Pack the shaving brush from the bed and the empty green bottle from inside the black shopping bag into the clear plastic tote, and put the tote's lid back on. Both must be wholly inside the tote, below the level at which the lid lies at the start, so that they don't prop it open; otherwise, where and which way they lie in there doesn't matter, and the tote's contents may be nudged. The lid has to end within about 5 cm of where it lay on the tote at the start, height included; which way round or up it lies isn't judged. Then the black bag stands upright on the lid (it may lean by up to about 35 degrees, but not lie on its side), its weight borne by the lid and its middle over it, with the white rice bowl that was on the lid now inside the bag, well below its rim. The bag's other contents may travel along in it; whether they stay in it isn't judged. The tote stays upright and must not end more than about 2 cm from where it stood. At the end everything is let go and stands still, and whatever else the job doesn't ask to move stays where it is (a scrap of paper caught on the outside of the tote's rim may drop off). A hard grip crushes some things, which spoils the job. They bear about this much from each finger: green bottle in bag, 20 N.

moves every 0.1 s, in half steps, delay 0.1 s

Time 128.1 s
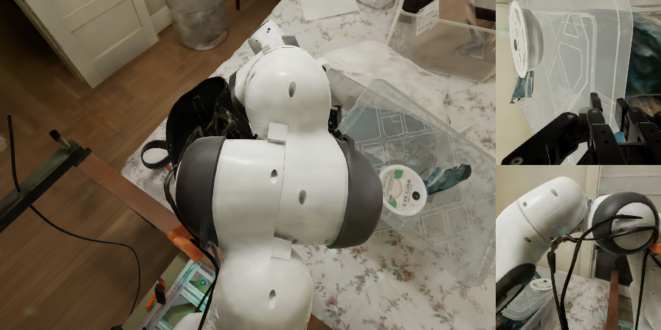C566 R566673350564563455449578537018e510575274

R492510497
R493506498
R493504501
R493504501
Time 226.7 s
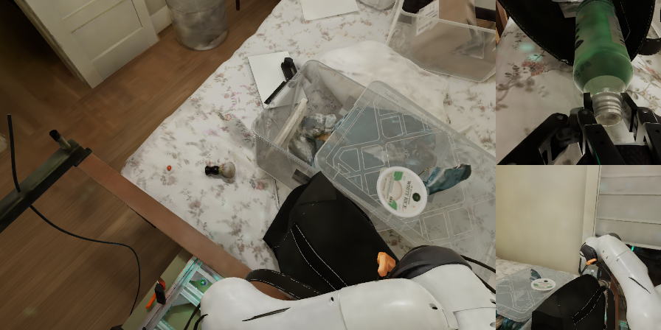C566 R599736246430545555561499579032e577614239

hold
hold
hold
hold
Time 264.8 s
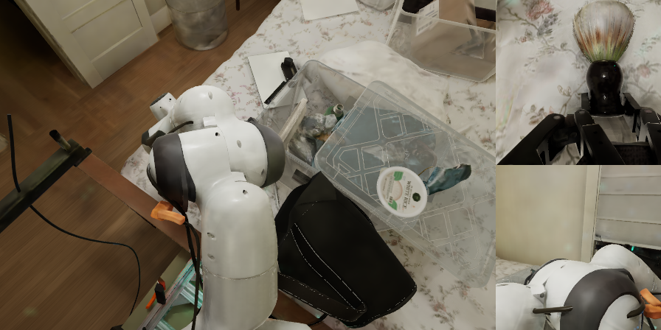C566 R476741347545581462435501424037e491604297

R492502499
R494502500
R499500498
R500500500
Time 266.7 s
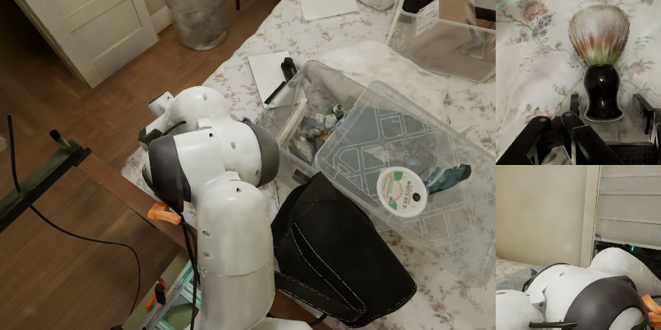C566 R476740346548577458434500425056e488607298

R491512505456500450500
R484528506458500452500
R483540507460502455500
R482540521478504472500
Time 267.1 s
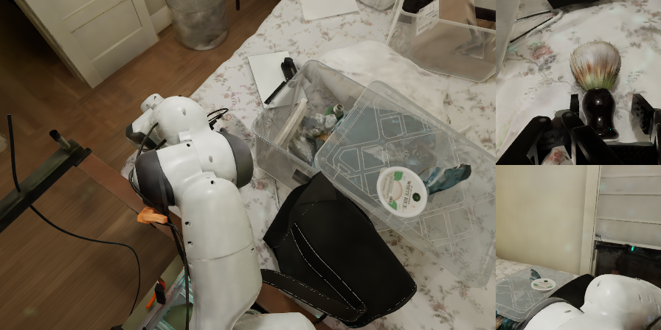C566 R478735344563556446436499423056e479620300

R480528544497506487500
R479508558509508498500
R487492543507508502500
R496500522504506502500
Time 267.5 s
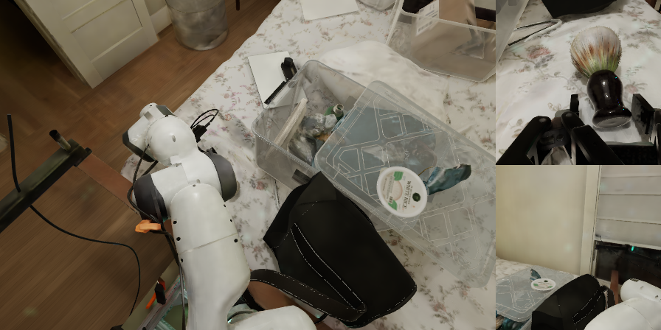C566 R476740344570542441436500423056e470643300

R497512505
R497518500
R497514500
R494504502
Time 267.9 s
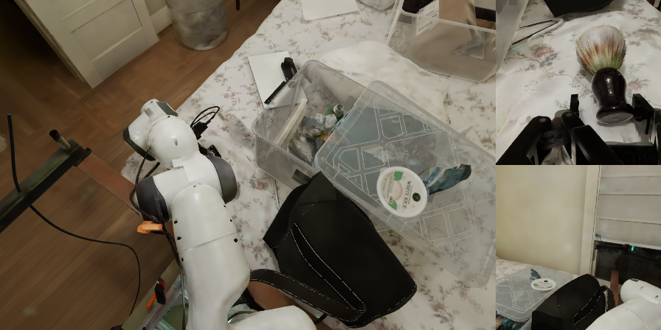C566 R476740346569542441435500424056e470646299

R494496505
R493490504
R496492501
R499494498
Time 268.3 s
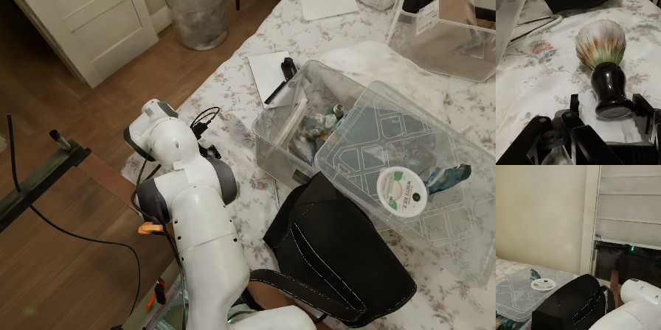C566 R476741346568543440434500425056e470648299

R503496497
R504496499
R504496499
R503496497
R500496497
R500496497
R500496497499498498460
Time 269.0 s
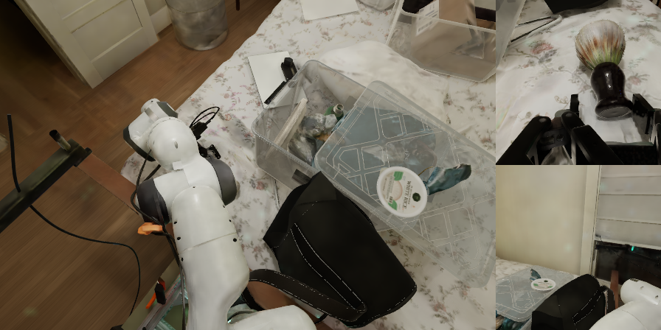C566 R475741346568543440434500425056e470648299

R502496499499498498460
R502498499499498498460
R502498499500500500460
R503498500500500500463
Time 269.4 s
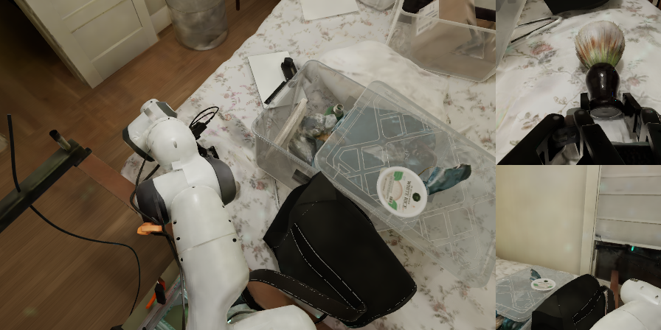C566 R475741346568542441434500425038e469647299

R503498500500500500463
R501500502500500500463
hold
hold
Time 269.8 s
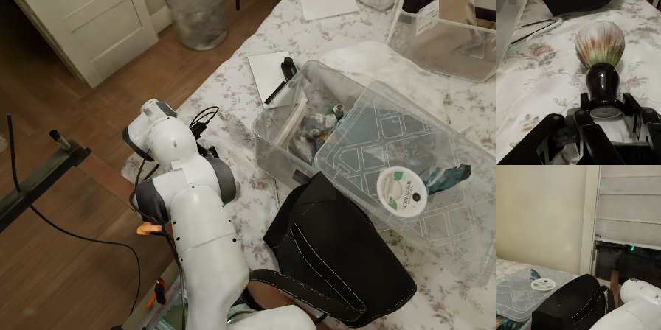C566 R476740346569542441434500425038e470646299

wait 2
R506476500504502502490
R513448499510504502490
R520412498520506504490
R527384495525508504490
R536360487532510506490
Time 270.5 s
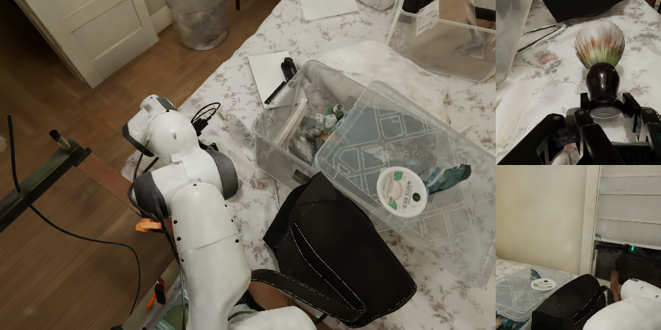C566 R478734348568544442434503425038e472637300

R546348476536510508490
R552344468539512508490
R556342461541512507490
R558346460543512507490
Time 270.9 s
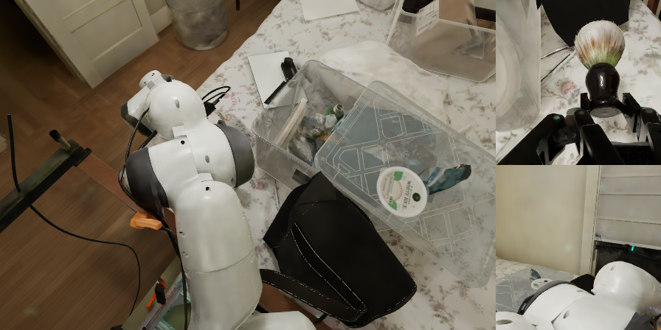C566 R484715350564554446431510429038e479611298

R556350464546510507490
R556352472546512507490
R555352481548512509490
R557354495548514509490
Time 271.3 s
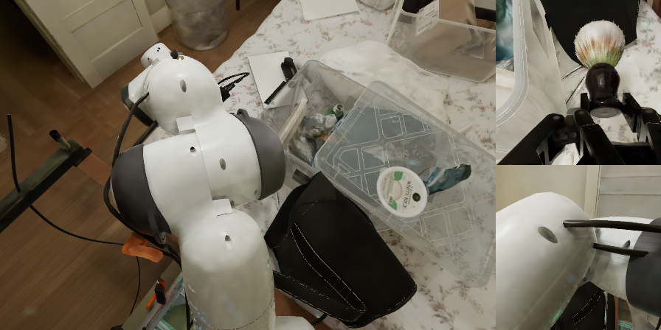C566 R495688347559566454426523437038e489583282

R560356508550516509490
R566364524550518509490
R572370540552520510490
R582390561552522513490
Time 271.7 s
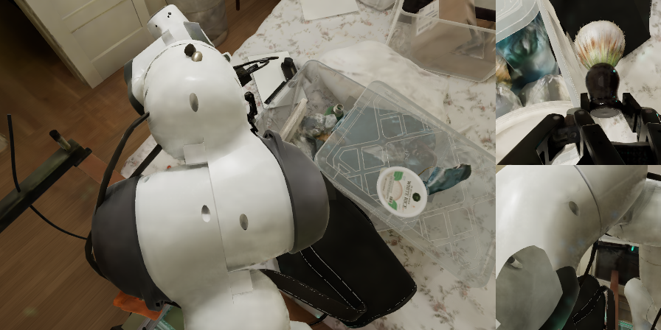C566 R506665349553577465420532449038e495568265

R593406578550522515490
R601432597547522514490
R607452613544522517490
R606464627543522518490
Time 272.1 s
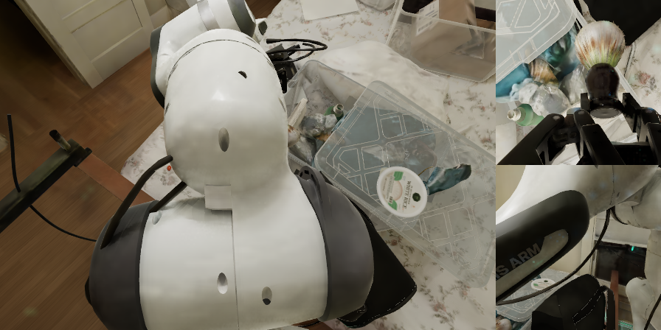C566 R520652356546586477414537465038e500563255

R607470640540522518490
R605480650538520520490
R604488659537520521490
R603504665537522524490
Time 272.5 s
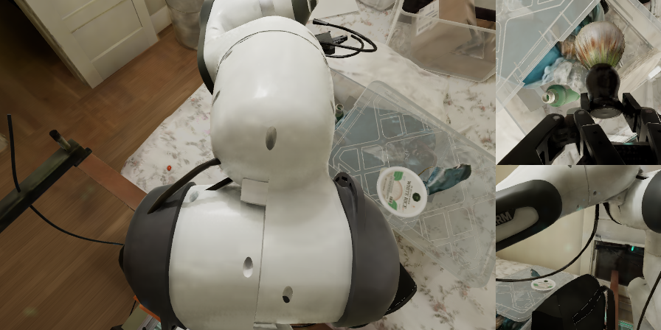C566 R538646369536593490407534484038e505564257

R604512670537522524490
R602522674537524526490
R600528675535524528490
R592546669534522526490
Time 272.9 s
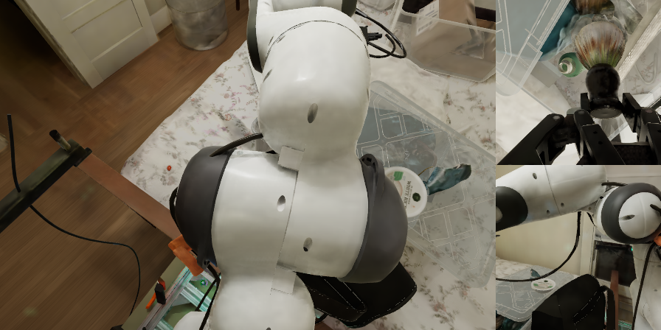C566 R555646387524597503403524503038e512570268

R587564663532522525490
R563588636526518520490
R542604612520514517490
R519600585513510512490
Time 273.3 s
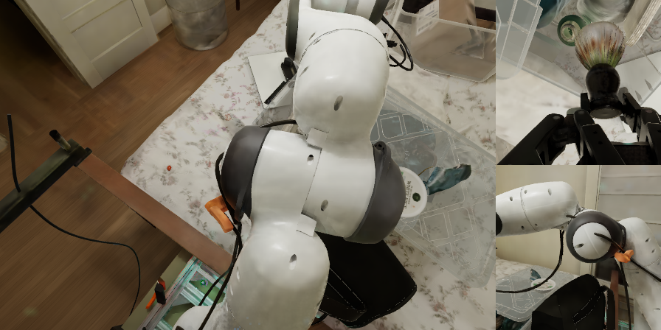C566 R569656405512598515402509519038e521584281

R503588564511508509490
R497554551508506506490
R494524542507504505490
R495504537508504503490
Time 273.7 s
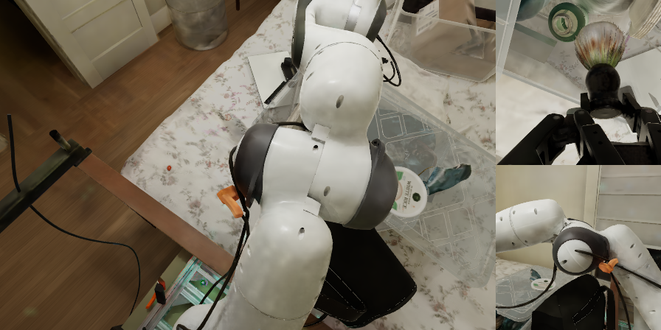C566 R571669410509598517402505521038e524591286

R495496534508504503490
R494498532508502503490
R494500529505502503490
R497502527505502503490
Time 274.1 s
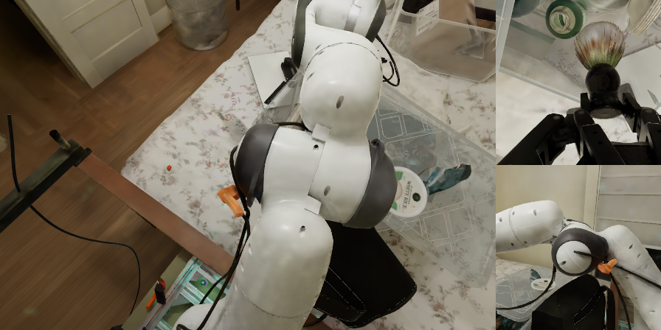C566 R571669411508598518403504522038e524592287

R500504521
R502504514
R501502507
hold
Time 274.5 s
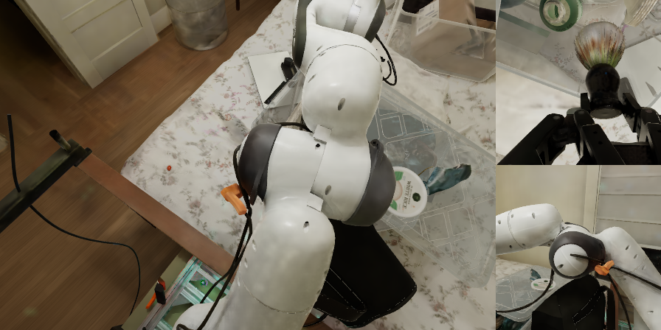C566 R571669414507598520403502523038e525594288

hold
R497496497
R499498496
R499500496
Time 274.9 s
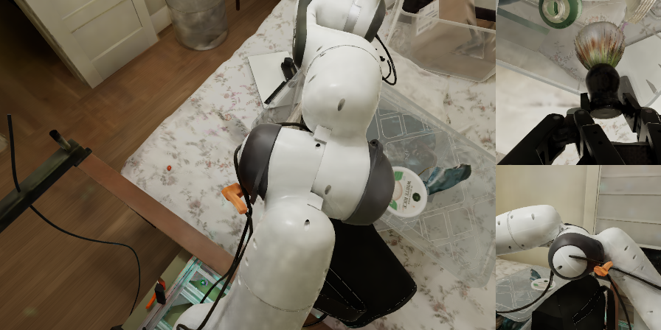C566 R571669415507598520403502523038e526595288

R499500496
R499500496
R499500496
R499500496
R499500496
R496526495
R495552494498502501490
R490586495498504504490
R490610498500504506490
R490618501501504507490
R491618502501504507490
